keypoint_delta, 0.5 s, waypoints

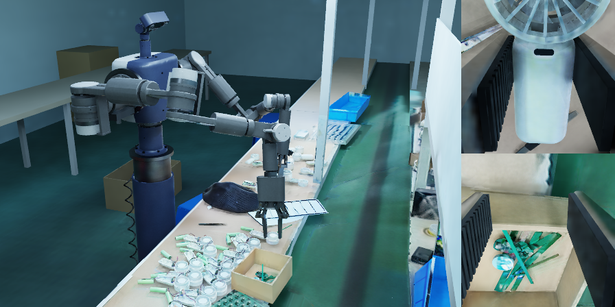R 138 769 1334, 4 96 -28, 95 -13 -29, 40. L 211 788 1874, -6 100 -3, 27 -1 -96, 29. Camera 872, 0 34 94, 100 0 0

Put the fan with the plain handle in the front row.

R542495630523509564513505524 L482514621470501524518500503
